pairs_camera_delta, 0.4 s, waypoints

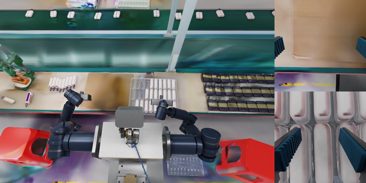R 196 84 1266, 9 0 100, 99 7 -9, 47. L -446 67 1275, 1 18 98, 100 2 -1, 92. Camera 1243, -2 -47 -88

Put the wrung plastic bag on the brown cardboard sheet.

R: position x=-153 y=-63 z=+32 rotation rx=+8.8 ry=+1.3 rz=+2.8 grip=-1 | L: position x=+2 y=-2 z=+0 rotation rx=+0.0 ry=+0.0 rz=+0.1
